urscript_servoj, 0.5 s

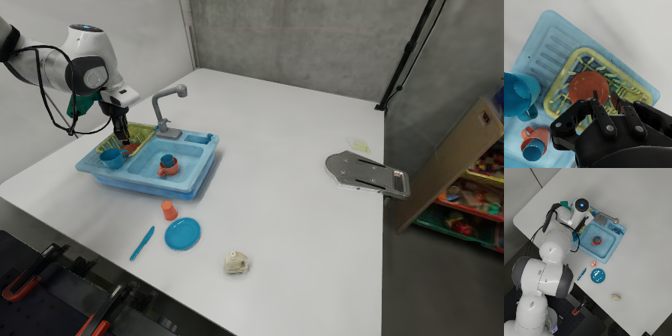R joints 23 47 2 -102 15 150 59, 584 290 100, -3 16 -99, 72 69 9, 33. Camera 203 -357 563, 65 27 -71, 40 -92 1
servoj([0.3965, 0.8270, 0.0393, -1.7855, 0.2586, 2.6181, 1.0224])
rq_move(160)

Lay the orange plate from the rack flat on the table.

servoj([0.4077, 0.9296, 0.0421, -1.7079, 0.2629, 2.6513, 1.0288])
rq_move(161)
